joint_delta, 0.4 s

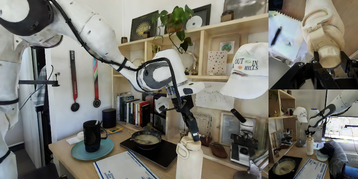R joints -17 12 -13 -114 -10 145 27, 582 -343 259, 22 -27 -94, 76 65 -1, 42. Camera 88 -553 497, 65 75 -12, 76 -66 0

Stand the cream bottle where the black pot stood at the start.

R500513497505491524513460
